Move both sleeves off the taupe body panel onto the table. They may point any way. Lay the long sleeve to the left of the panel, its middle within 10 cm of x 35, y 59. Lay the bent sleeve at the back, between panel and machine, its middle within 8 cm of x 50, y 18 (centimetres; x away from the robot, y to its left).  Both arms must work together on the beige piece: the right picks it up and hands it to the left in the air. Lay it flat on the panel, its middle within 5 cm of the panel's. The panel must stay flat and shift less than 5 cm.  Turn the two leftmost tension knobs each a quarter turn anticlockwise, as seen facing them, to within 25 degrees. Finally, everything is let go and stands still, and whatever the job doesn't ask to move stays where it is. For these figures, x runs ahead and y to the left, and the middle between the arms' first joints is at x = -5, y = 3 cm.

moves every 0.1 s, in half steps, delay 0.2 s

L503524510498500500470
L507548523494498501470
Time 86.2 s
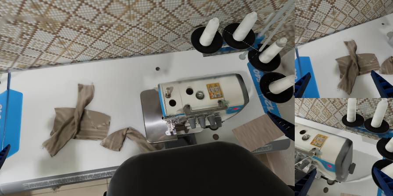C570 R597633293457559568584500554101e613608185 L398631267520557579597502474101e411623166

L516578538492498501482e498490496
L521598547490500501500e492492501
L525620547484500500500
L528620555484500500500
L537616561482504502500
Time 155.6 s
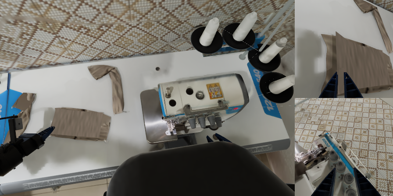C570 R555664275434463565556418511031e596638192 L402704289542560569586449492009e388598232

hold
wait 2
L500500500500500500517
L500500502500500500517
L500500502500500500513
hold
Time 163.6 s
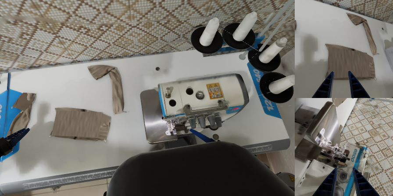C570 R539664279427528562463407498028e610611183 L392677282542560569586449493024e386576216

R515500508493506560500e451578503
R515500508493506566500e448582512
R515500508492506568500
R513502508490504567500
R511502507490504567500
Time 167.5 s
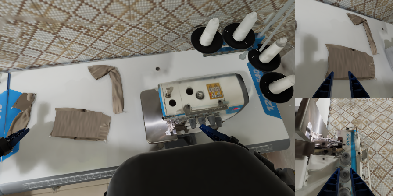C570 R547664283423509563491400503018e605621184 L392677282542560569586449493024e386576216

R502502500503498470490
R502502500503498472490
R502502500503498474490
R502502500503498474490
R500500500502500484514e504486498
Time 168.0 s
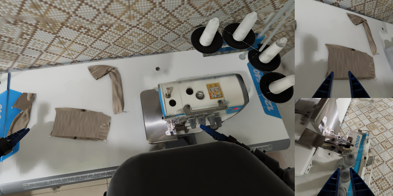C570 R547664283427526563466406499017e609613183 L392677282542560569586449493024e386576216

R500500500502500496511e496500496
R500500500502500500508
R500504498
R500504498
hold
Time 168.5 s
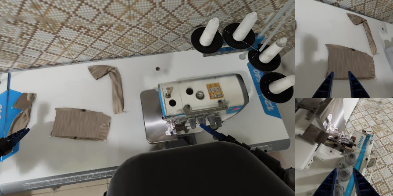C570 R547664284429531563458409498028e611610182 L392677282542560569586449493024e386576216

hold
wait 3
R508496479
R519490458500498502500
R553474456495498508500
R581464463495498509500
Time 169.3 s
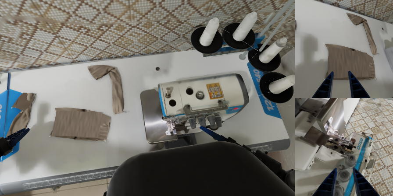C570 R548664280428531562458409497028e610609181 L392677282542560569586449493024e386576216

R582466471495498506500
R569472476495498506500
R540486486e495494493
R516498498e492506495
R504498502
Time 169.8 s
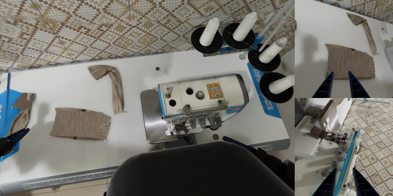C570 R563656272423527558466406499028e608601176 L392677282542560569586449493024e386576216

hold
hold
hold
hold
hold
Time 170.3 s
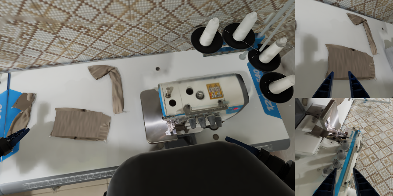C570 R564656272424528558466406499028e607601176 L392677282542560569586449493024e386576216

hold
hold
hold
hold
hold
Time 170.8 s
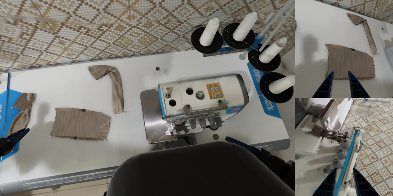C570 R564656272424528559465406499028e607601176 L392677282542560569586449493024e386576216

hold
hold
hold
hold
hold
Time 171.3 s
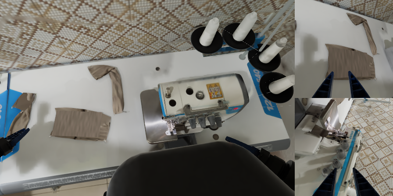C570 R564656272424528559465406499028e607601176 L392677282542560569586449493024e386576216

done
